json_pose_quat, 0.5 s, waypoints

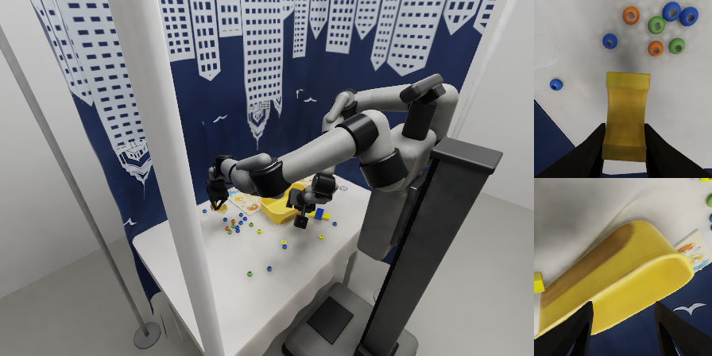R 301 84 110, 58 -14 -80, 65 66 36, 50. L 518 302 120, 14 10 -98, -92 39 -9, 30. Camera -187 735 772, 59 -60 -55, -72 -70 0
{"right": {"position": [0.301, 0.084, 0.110], "rotation": [0.310, 0.405, 0.858, 0.065], "gripper": 0.050}, "left": {"position": [0.518, 0.302, 0.120], "rotation": [0.089, -0.553, 0.828, 0.003], "gripper": 0.030}}

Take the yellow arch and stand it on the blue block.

{"right": {"position": [0.351, 0.116, 0.137], "rotation": [0.395, 0.357, 0.838, 0.120]}, "left": {"position": [0.538, 0.213, 0.159], "rotation": [0.109, -0.292, 0.943, 0.117], "gripper": 0.019}}
